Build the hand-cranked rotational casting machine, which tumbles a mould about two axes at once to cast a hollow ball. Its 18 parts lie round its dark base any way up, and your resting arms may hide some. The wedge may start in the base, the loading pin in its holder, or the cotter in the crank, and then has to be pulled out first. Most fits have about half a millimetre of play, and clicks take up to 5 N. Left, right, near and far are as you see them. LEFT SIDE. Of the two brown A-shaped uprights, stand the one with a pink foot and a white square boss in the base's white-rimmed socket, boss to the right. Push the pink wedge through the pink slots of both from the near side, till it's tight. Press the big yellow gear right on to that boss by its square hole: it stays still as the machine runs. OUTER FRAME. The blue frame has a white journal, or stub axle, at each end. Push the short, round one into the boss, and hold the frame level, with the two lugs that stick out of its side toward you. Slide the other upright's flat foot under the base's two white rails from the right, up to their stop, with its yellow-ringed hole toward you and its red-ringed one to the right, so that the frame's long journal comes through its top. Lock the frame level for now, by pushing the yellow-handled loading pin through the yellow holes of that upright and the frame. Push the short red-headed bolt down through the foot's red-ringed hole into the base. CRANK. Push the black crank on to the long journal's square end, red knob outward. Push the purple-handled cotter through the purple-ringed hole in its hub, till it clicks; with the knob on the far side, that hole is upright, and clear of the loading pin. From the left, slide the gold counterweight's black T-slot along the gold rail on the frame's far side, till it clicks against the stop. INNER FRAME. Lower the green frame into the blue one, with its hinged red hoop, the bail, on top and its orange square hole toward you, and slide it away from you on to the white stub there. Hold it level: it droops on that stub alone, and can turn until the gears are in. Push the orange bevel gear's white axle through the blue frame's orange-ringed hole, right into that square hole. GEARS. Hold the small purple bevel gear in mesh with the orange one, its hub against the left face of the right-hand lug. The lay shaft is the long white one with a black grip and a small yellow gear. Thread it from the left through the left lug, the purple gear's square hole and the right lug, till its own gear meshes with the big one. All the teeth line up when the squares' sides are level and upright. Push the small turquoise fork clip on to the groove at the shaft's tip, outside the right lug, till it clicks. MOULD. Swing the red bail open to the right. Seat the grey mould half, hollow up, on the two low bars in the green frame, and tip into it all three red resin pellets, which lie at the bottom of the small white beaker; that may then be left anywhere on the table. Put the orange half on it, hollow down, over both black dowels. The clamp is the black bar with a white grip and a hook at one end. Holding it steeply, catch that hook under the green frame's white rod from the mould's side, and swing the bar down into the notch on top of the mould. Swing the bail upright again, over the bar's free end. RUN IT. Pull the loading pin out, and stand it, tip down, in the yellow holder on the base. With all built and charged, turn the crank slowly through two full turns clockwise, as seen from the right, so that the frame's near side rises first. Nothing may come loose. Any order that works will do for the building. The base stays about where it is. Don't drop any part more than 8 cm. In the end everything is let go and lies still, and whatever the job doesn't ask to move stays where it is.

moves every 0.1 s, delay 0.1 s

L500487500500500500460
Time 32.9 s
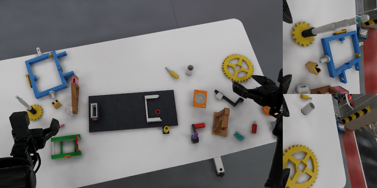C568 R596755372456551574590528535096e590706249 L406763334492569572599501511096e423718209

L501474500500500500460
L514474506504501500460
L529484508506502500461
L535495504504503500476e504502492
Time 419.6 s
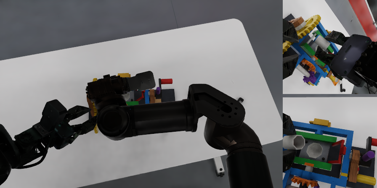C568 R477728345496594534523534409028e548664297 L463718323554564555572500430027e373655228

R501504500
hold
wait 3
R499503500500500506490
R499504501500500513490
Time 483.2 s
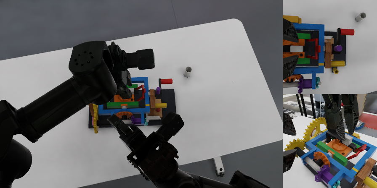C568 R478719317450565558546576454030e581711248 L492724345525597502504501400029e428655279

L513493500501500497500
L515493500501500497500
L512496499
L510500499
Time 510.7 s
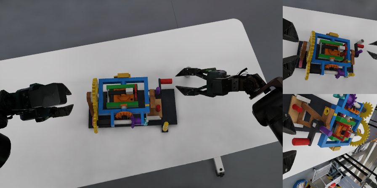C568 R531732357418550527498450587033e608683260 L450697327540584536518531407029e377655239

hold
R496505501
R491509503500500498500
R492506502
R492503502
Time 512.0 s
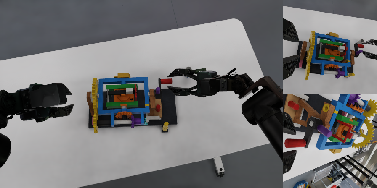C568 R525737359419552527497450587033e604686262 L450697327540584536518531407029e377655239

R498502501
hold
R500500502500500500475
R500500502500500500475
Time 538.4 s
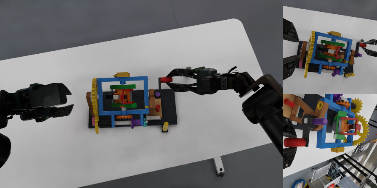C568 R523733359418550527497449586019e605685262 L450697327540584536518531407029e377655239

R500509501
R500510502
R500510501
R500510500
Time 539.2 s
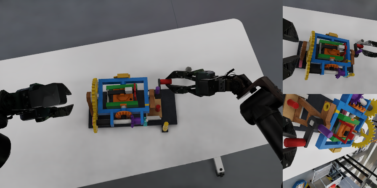C568 R524738359418550527497450586019e603687263 L450697327540584536518531407029e377655239

R500510498
R500511497
R500511496
R500511496
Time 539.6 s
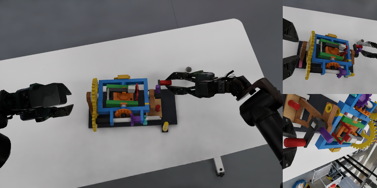C568 R524740359418550527498449586019e602687263 L450697327540584536518531407029e377655239

R499508497
R499506498
R500504499
R500504499
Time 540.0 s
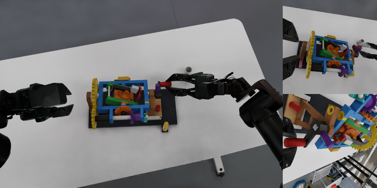C568 R524742358418550527498449586019e602688263 L450697327540584536518531407029e377655239

R499503499
R499503499
R500503499
hold
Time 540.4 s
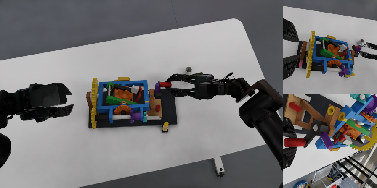C568 R524742358418551527497450586019e602688263 L450697327540584536518531407029e377655239

hold
hold
hold
hold
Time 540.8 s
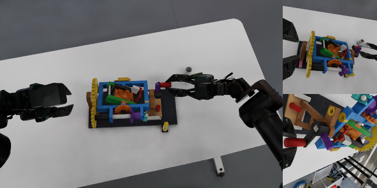C568 R524742358418551527497450586019e602688263 L450697327540584536518531407029e377655239

hold
hold
hold
hold
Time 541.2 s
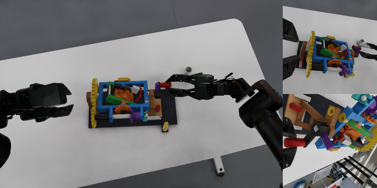C568 R524742358418551527497450586019e602688263 L450697327540584536518531407029e377655239

hold
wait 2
R500500500500500500518
R500500500500500500518
R500500500500500500515
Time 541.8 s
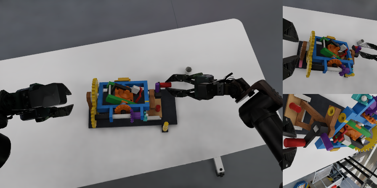C568 R523743358418551527497450587025e602688263 L450697327540584536518531407029e377655239

R501499501500501500507
hold
hold
R501498501
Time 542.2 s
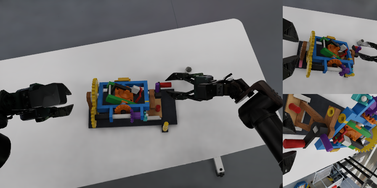C568 R523743358418551527497450587036e602688262 L450697327540584536518531407029e377655239

hold
R506496499
R511493496
R518488494
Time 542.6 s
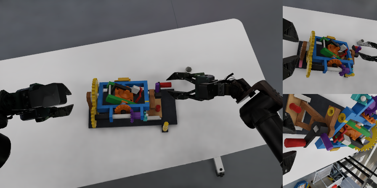C568 R525742358418551527498450587036e603687262 L450697327540584536518531407029e377655239

R521486493
R524485494
R524485495
R524485495
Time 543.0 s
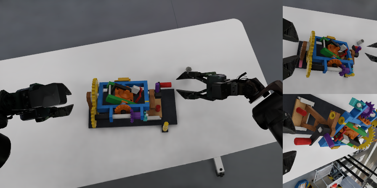C568 R534736356418551527498450587036e609683259 L450697327540584536518531407029e377655239

R523485495
R517488496
R512492497
R505496498
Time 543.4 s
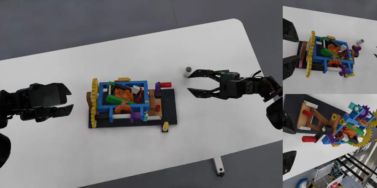C568 R542731354418551528498450587036e613678257 L450697327540584536518531407029e377655239

R502499499
hold
hold
hold
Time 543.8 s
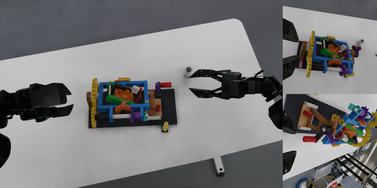C568 R543730354418551528498450587036e614678257 L450697327540584536518531407029e377655239

hold
hold
hold
hold
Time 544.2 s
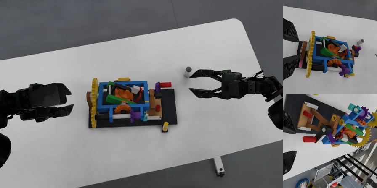C568 R543730354418551527498450587036e614678257 L450697327540584536518531407029e377655239

hold
hold
hold
hold
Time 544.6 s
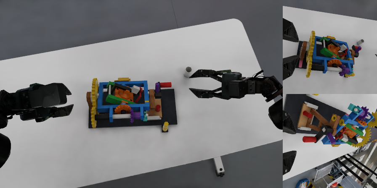C568 R543730354418551527498450587036e614678257 L450697327540584536518531407029e377655239

hold
hold
hold
hold
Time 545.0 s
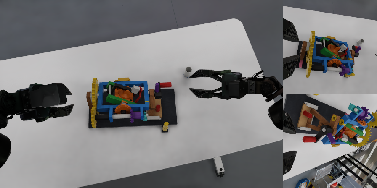C568 R543730354418551527498450587036e614678257 L450697327540584536518531407029e377655239

done
